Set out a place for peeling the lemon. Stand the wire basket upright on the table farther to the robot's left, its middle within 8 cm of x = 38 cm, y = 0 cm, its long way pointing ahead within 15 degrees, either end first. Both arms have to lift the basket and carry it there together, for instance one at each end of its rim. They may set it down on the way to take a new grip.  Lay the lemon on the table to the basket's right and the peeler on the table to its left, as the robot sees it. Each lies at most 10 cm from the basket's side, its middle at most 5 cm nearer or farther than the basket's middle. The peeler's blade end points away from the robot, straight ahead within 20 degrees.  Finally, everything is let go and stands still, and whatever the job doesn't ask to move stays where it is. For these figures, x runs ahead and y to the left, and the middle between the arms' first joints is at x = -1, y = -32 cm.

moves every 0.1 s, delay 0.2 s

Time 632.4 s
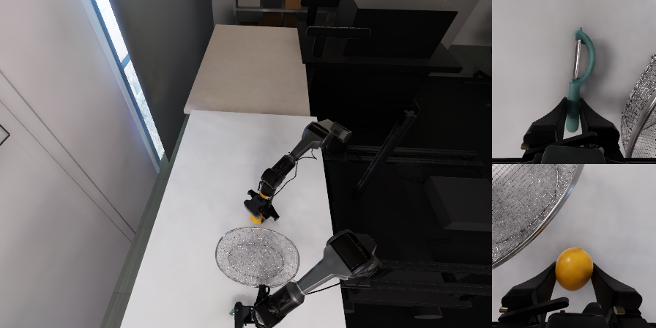C552 R513745372481597484436500577056 L512746283497599510498490599021

R499506500 L503509503
R498505500 L503509503
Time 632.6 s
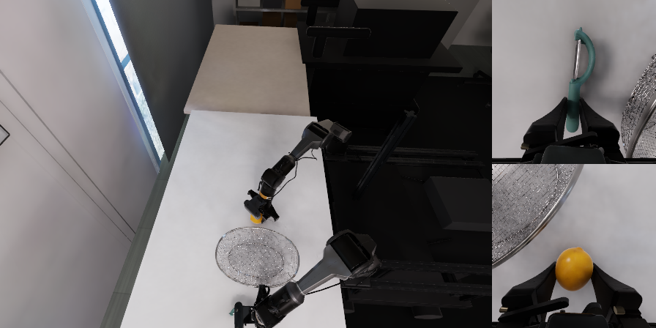C552 R513746372481597484436500577056 L512746283497599510498490599021

R499504500 L503508502
R499503500 L501505501
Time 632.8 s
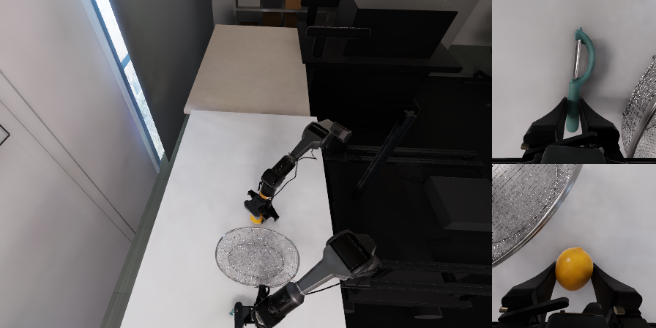C552 R513746372481597484436500577056 L512747283497599511498489599021

R500503500 L500502501
R500502501
